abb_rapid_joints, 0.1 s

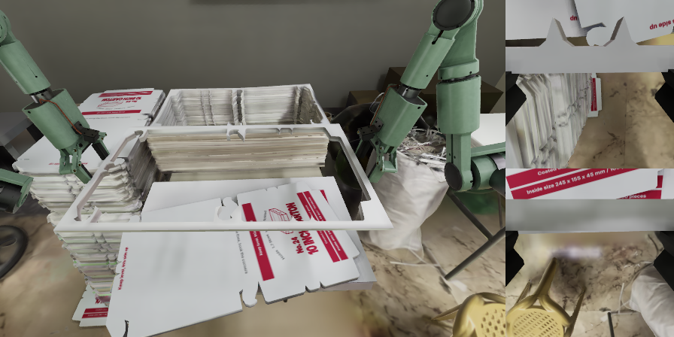R joints 165 -71 -92 -83 55 149 -43, 553 -273 241, -1 14 -99, 100 0 -1, 75. L joints 20 61 -71 -94 -79 133 26, 564 393 240, -1 -14 -99, -100 0 1, 75. Torso joints 454. Base. Head 0 42. Camera 107 -3 639, 75 1 -66, 0 -100 -2
T_ROB_R: MoveAbsJ [165.3,-71.4,-91.8,-82.8,55.1,148.6,-43.1], vmax, fine, tool0;
T_ROB_R: g_MoveTo 75.4;
T_ROB_L: MoveAbsJ [19.8,60.7,-71.0,-93.7,-79.3,133.1,25.8], vmax, fine, tool0;
T_ROB_L: g_MoveTo 75.4;
Set_torso [454.5];
Set_base [0.0,0.0,0.0];
Set_head [0.0,42.0];

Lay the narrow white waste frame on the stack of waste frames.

T_ROB_L: MoveAbsJ [19.8,60.7,-71.0,-93.7,-79.3,133.1,25.9], vmax, fine, tool0;
Set_base [10.1,0.0,0.0];
